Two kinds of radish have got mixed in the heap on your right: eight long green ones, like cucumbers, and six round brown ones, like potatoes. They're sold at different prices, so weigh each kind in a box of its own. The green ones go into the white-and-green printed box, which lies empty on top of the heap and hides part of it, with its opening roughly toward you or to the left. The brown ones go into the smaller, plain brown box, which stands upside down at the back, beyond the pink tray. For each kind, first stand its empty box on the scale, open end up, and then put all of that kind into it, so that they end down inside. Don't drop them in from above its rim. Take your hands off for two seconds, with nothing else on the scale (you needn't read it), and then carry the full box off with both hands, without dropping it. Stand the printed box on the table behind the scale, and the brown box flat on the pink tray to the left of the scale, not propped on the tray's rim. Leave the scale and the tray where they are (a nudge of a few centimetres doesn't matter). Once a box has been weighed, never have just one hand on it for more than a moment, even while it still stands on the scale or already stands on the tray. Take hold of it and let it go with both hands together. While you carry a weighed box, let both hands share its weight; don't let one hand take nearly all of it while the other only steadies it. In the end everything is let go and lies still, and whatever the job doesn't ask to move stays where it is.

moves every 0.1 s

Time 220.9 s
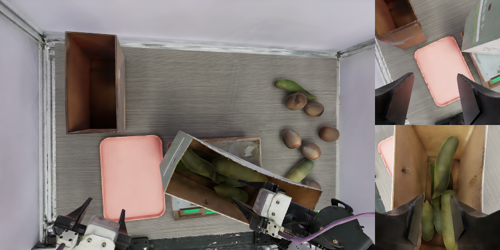C599 R551623212424559529539505592040 L481620208528564571593501463065

R562435475503505508500
R560453484501510506500
R555468493499514505500
R548482500497515504500
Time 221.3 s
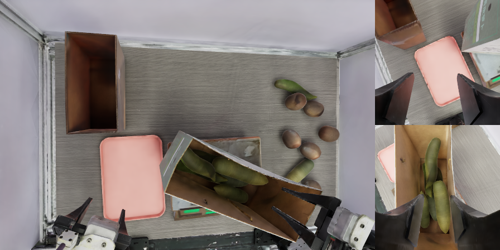C599 R567608212425552540549504587040 L481620208528564571593501463065

R544491507496518503500
R543492512496521503500
R532491506498516503500
R534495508498519503500
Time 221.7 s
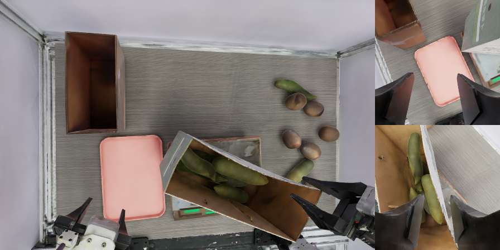C599 R578609218431553549562508578040 L481620208528564571593501463065

R537498511497521502500
R531497509498518502500
R533497515499520502500
R534502518498521502500
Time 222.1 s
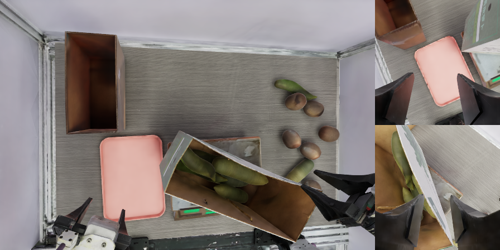C599 R586611222439556556573511568040 L481620208528564571593501463065

R528502514499518502500
R533504516499521501500
R533504516500522501500
R539507518499525501505
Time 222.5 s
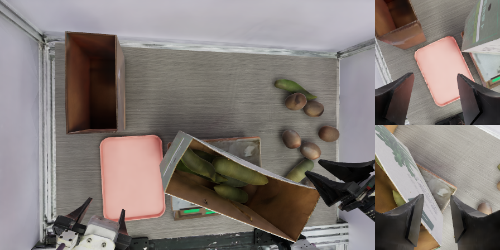C599 R594617227450560562583514554040 L481620208528564571593501463065

R544510520499528501505
R544513520499528501509
R542515518499529501506
R542516515499529501510
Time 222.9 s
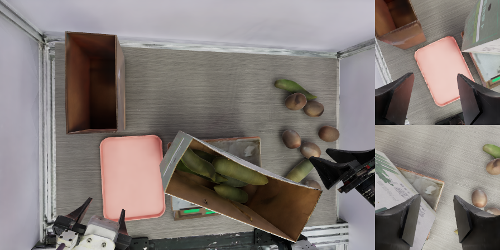C599 R605626233466566567593515532050 L481620208528564571593501463065

R542516512499530500507
R541519507500530500511
R540521502500531500507
R537523495500530500510
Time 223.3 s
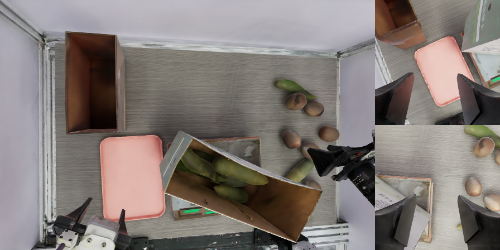C599 R614638234484572568599515508062 L481620208528564571593501463065

R536521492500530499506
R534521488501530499510
R533522486501530499506
R533524483501529499508
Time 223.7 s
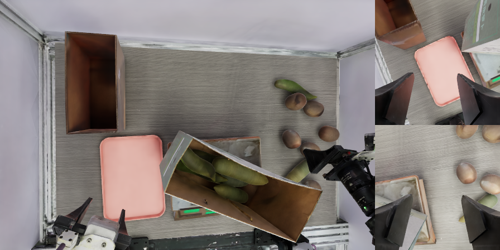C599 R621649230500576565598512485073 L481620208528564571593501463065

R532523481502529499500
R531520483502527498500
R530521481502526498500
R529521480502525498500
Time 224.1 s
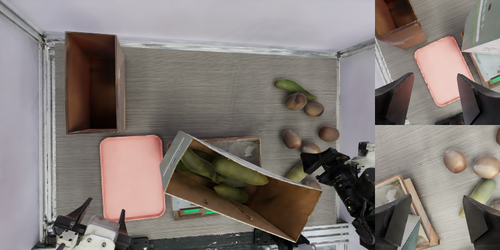C599 R627659223514578560593510465076 L481620208528564571593501463065

R529525477501525498500
R530525476501525498500
R530525476502524498500
R530525476501524498500
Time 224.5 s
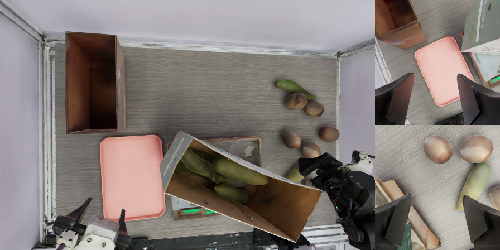C599 R633670215525581553586507449076 L481620208528564571593501463065

R530526475501524497500
R529525475501523497500
R529527474501523497500
R524515481502518497500
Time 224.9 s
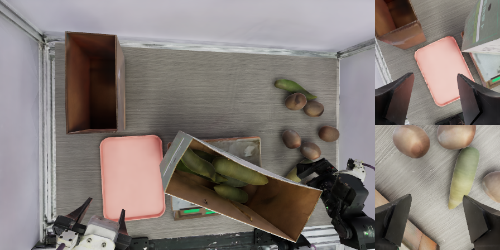C599 R638681207533583545576505435076 L481620208528564571593501463065

R522512483502517497500
R520510486502515496500
R521513483501515496500
R520513482500514496500
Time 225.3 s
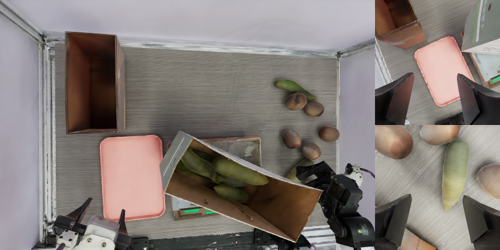C599 R641686203537583541570503429076 L481620208528564571593501463065

R519509485501512496500
R517506488501511496500
R515504489501510496500
R513501491501509496500
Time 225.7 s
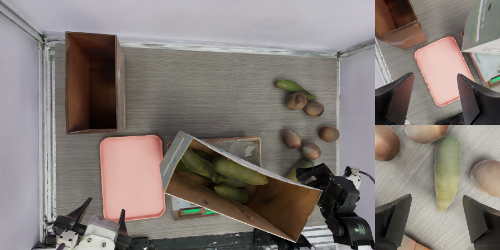C599 R643689200539584538566503425076 L481620208528564571593501463065

R513502491501508496500
R513502490500507496500
R513503488500507496500
R512502488499507496500
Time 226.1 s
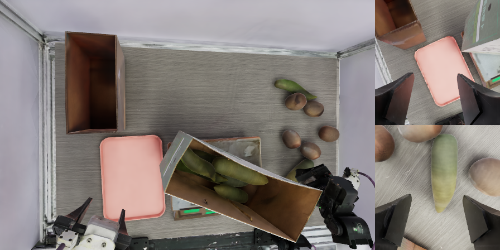C599 R644691199540584536565502424076 L481620208528564571593501463065

R511500490500506496500
R511498492500506496500
R511498492500506496500
R511498493500506496500
R510498493500506496500
R510498493500506496500
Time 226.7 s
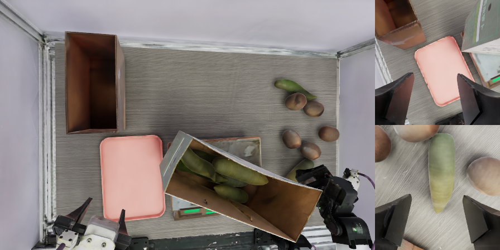C599 R645691198541584536563502423076 L481620208528564571593501463065

R509498493500505496500
R507498494500504497500
R504500495
R501501497
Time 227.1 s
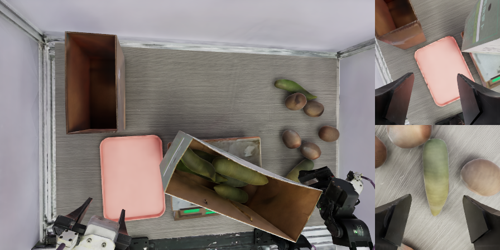C599 R647690197545582535560501420076 L481620208528564571593501463065

R499502498
R499501499
hold
hold
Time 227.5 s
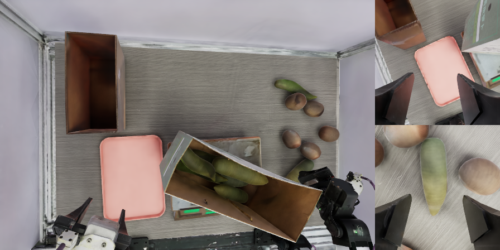C599 R647691197546582534560500420076 L481620208528564571593501463065

hold
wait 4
R493512499497497504500
R487524496495496507500
R489533498495496507500
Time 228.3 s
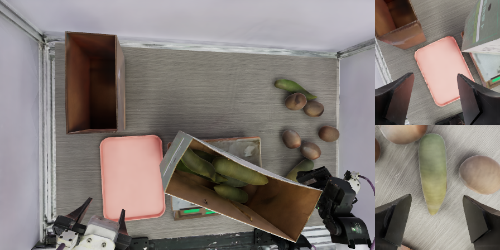C599 R646694195544584531560498420076 L481620208528564571593501463065

R493536501497497506500
R498531507501498504500
R500525512504498503500
R502520513505498502500
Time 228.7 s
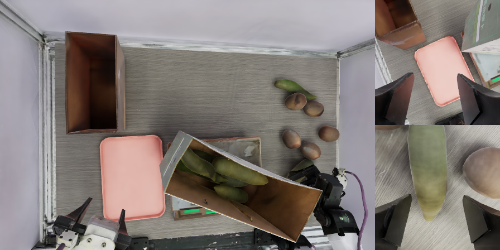C599 R646704194541587527561496421076 L481620208528564571593501463065

R502517513505498501500
R501514512504497501500
R501512510504497501500
R501509509503498501500
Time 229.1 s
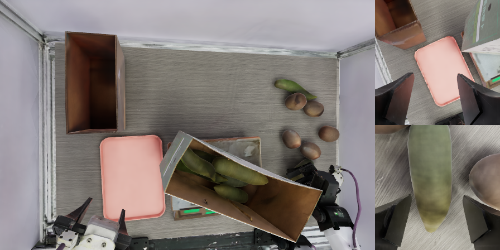C599 R646709196541587529561498421076 L481620208528564571593501463065

R501508508503498501500
R499505507502498501489
R499504505502498501489
R499502504502498501492
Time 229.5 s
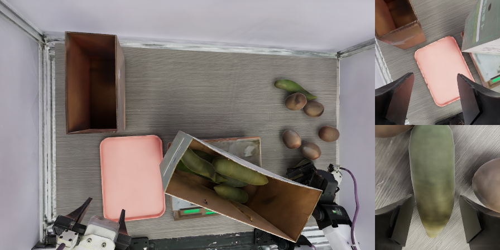C599 R647710197541586530561498421066 L481620208528564571593501463065

R499502503
R498502502
R498501502
R499501502501498502490
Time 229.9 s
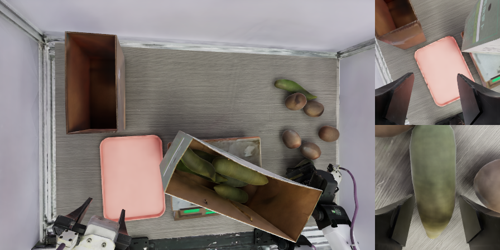C599 R646711197541586530562499421065 L481620208528564571593501463065

R499500502501499501490
R500500501501499501492
R499500501
hold
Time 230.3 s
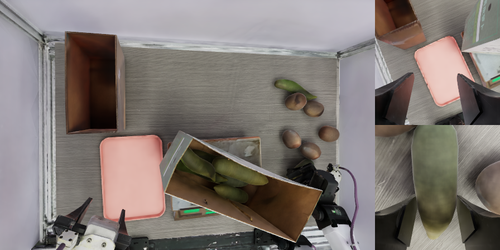C599 R646711197539586531562500422056 L481620208528564571593501463065

hold
R500498500500500500460
R500498500500500500460
R500498501500500500460
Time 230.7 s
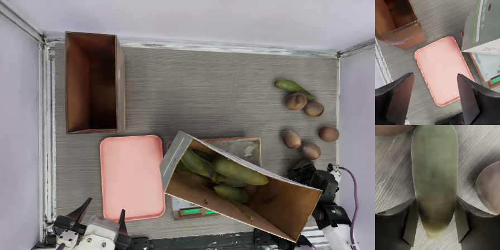C599 R646711197539587531563500422048 L481620208528564571593501463065

R500498501500500500460
R500498501500500500460
R499491500
R499484499
R497467498
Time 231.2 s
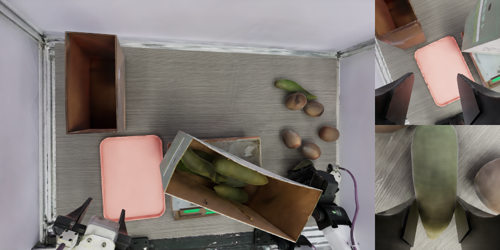C599 R646710195538588529563499422048 L481620208528564571593501463065

R497452500
R497438506504501499490
R497436505504502498490
R496448500
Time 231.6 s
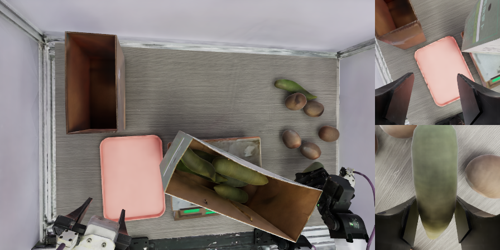C599 R645695197538587532563501422048 L481620208528564571593501463065

R496461496
R498475496
R500483498
R501486502502502498490
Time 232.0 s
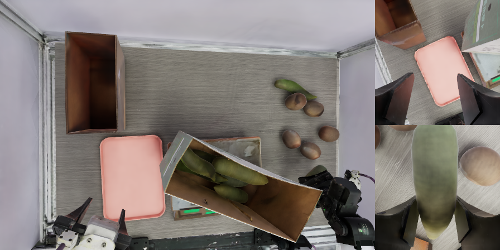C599 R644690194537588528563498423048 L481620208528564571593501463065

R502487505504502498490
R502486508505502498490
R503486510506502497490
R502487509506502498490
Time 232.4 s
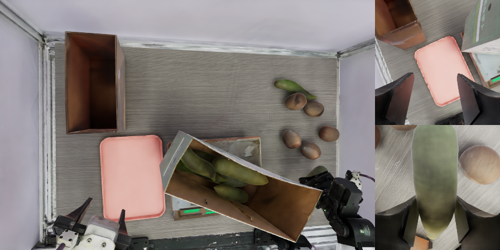C599 R644689195537588529563499422048 L481620208528564571593501463065

R503490507504501497490
R503495503502501498490
R503498502
hold
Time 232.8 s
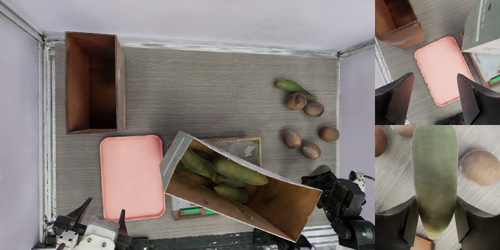C599 R644687196539587531562500422048 L481620208528564571593501463065

hold
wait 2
R496490502501494501490
R492478503501488502490
R486459506503480502490
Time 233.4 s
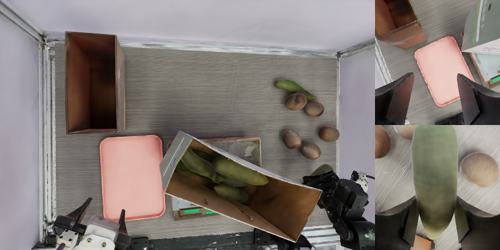C599 R645683197539586534564501423048 L481620208528564571593501463065

R480446506504473504490
R475440506506469504490
R473440505506467505490
R472444503506466504490
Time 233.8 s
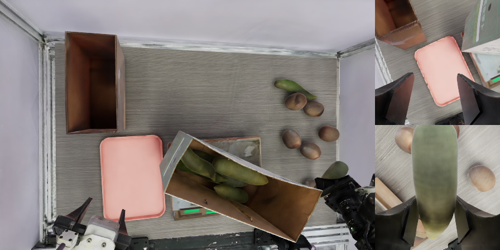C599 R641663202529582550580509440047 L481620208528564571593501463065

R471445503506466504490
R470446503507466504490
R469445504508466504490
R469447506508466504490
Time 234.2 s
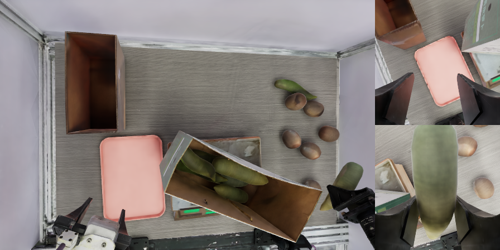C599 R635643203512575565592515465047 L481620208528564571593501463065

R468450507508466504490
R466453507508466504490
R466453505509467504490
R464455504510467504490
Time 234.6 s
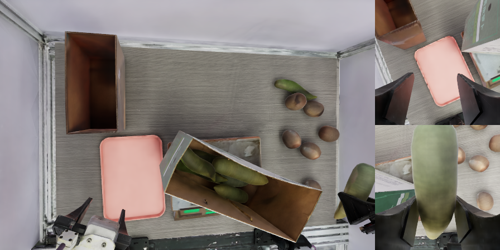C599 R628626205494569572598518491047 L481620208528564571593501463065

R462455504511468504490
R458459504512467504490
R455461504512467504490
R449464504512466504490
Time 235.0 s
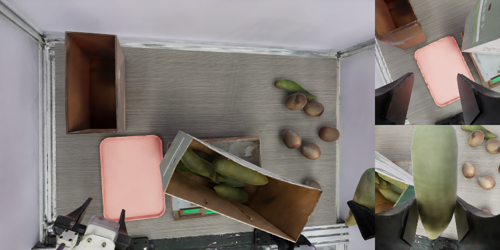C599 R620613207476560576597519515047 L481620208528564571593501463065

R445465503512465504490
R443468502512465504490
R443470501513466504490
R443473500513466504490
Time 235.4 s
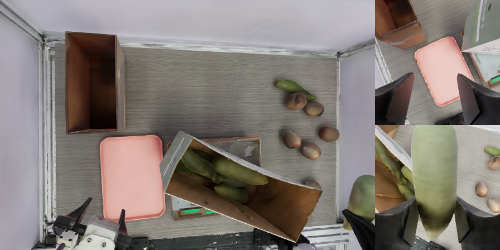C599 R606604207455552573589517542047 L481620208528564571593501463065

R443474500513467504490
R455479501511473504490
R454480501511474504490
R453480501512473504490
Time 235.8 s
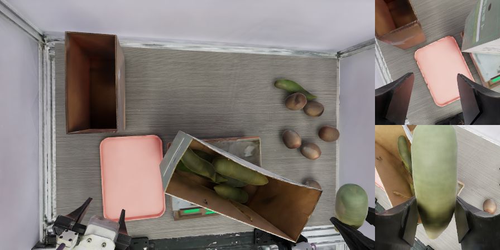C599 R595600207441548565578515560047 L481620208528564571593501463065

R445479500514470503490
R441479500515468503490
R441487501514469502490
R443493502514470500490
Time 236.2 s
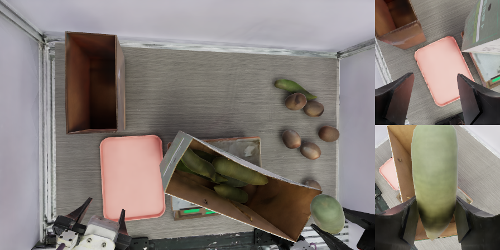C599 R580598206427544553562510578047 L481620208528564571593501463065

R448506503510474497490
R452516504507477494490
R457523506505481493490
R467531508502486491490
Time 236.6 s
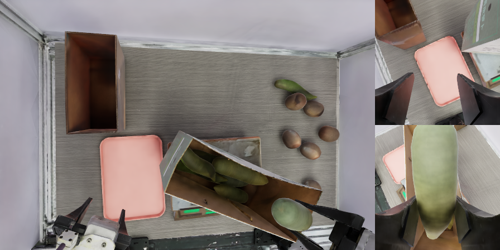C599 R568604206423549540548503588047 L481620208528564571593501463065

R475538509499491489490
R479544511496494487490
R481548511495495485490
R482553508493495484490
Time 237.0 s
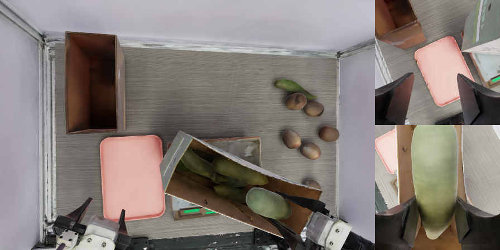C599 R564615208430561536546500589047 L481620208528564571593501463065

R486553505492495484490
R489554502491495484490
R490553501491494484490
R491549500491494485490
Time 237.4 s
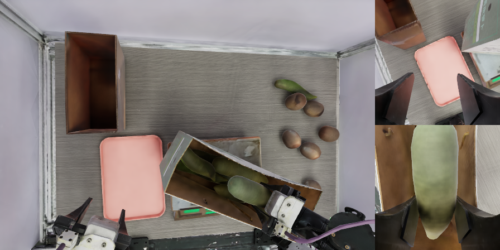C599 R562629209442575531546499589047 L481620208528564571593501463065

R492549498490494485490
R494547496490495486490
R496542494490495488490
R497537493491495490490
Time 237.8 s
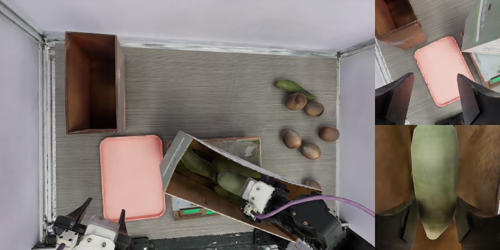C599 R562640210453585526545498589047 L481620208528564571593501463065

R496532494492495492490
R496529494492495493490
R495527493492495494490
R495525493492495495490
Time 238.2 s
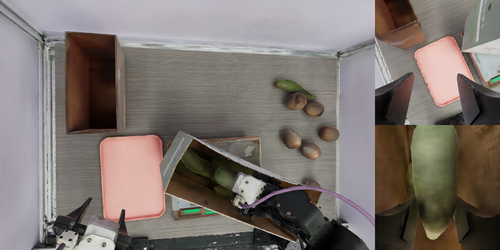C599 R562645210459588524545497589047 L481620208528564571593501463065

R496523492492494496490
R496522491492494496490
R495523491492494496490
R494524491492495496490
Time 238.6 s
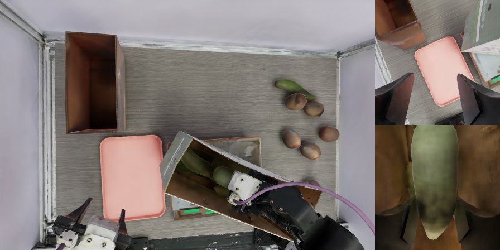C599 R562647210462590522544497590047 L481620208528564571593501463065

R494521491492495497514
R495518491493495498509
R495515492493495499509
R497514493494496500500
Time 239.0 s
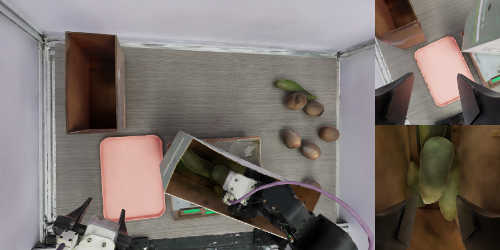C599 R561649209463591520543498590057 L481620208528564571593501463065

R498514494494496500500
R498514494493496499500
R499511494494497499500
R498507495495497500500
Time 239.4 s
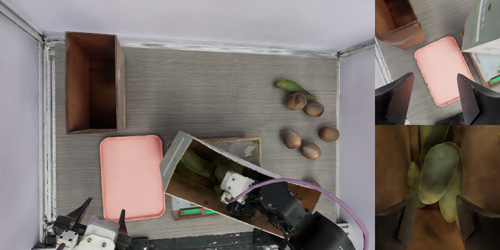C599 R560650208463591518541499591057 L481620208528564571593501463065

R499507495496498500500
R500506496496499500500
R500505497
hold
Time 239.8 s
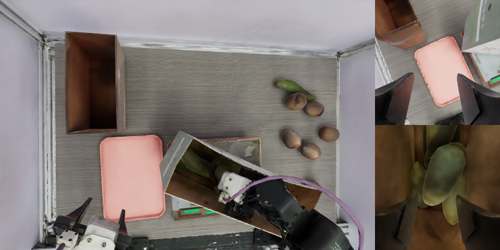C599 R560652207463592514540502592057 L481620208528564571593501463065

hold
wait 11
R498487501503500505500
R497475500504499510500
R496455499507499518483
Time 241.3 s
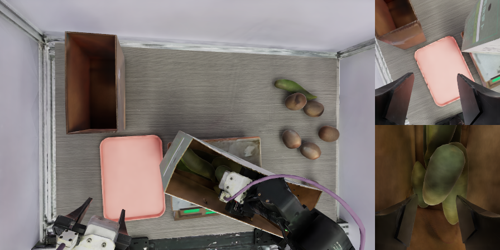C599 R560651208461591514540503592054 L481620208528564571593501463065

R496437497510498525483
R499423493512498530488
R502413490514498532500
R505409487515497533500
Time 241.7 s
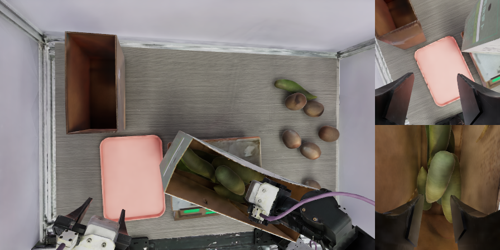C599 R561634208442578522540505591040 L481620208528564571593501463065

R507411485515496532500
R515419491515496528500
R522424498517496525500
R525444511517497518500
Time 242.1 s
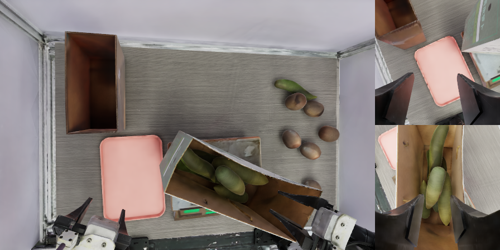C599 R568612209425557533542502591040 L481620208528564571593501463065

R526467518515497510500
R523484524514496504500
R514488518513495502500
R513493523512496500500
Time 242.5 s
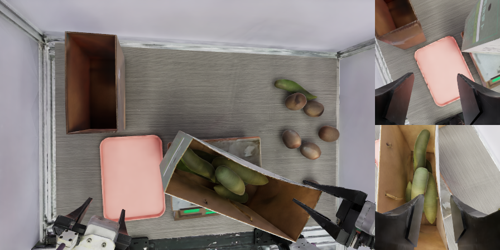C599 R578608216423551539544497590040 L481620208528564571593501463065

R513499528512496498500
R517503535512498496500
R514503529511498496500
R512506528510497495500
